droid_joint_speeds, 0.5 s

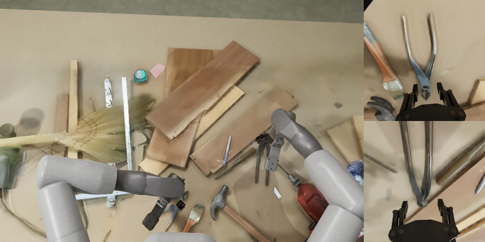R joints 99 35 -127 -58 -27 -49 35, 564 -309 68, 17 -3 -98, 14 99 0, 64. L joints -101 26 120 -114 24 -34 -56, 300 54 45, 3 -2 -100, 58 81 0, 41. Camera 67 12 1170, 46 3 -89, 7 -100 0

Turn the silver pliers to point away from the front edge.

[0.00, 0.00, 0.00, 0.00, 0.00, 0.00, 0.00, 0.12, 0.07, -0.06, 0.01, 0.05, 0.03, 0.03, 0.01, 0.23]
